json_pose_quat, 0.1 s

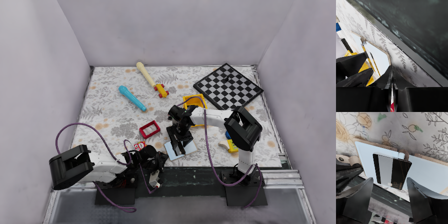R 169 -1 27, -14 29 -95, 38 -87 -32, 60. L 111 63 11, 11 -73 -67, -9 66 -74, 0. Camera -195 54 953, 53 0 -85, -1 -100 -1
{"right": {"position": [0.169, -0.001, 0.027], "rotation": [0.156, -0.966, -0.202, 0.037], "gripper": 0.060}, "left": {"position": [0.111, 0.063, 0.011], "rotation": [0.032, -0.063, 0.912, -0.405], "gripper": 0.000}}

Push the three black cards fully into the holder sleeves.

{"right": {"position": [0.163, -0.006, 0.030], "rotation": [0.163, -0.964, -0.204, 0.046]}, "left": {"position": [0.111, 0.064, 0.009], "rotation": [0.029, -0.063, 0.913, -0.402]}}
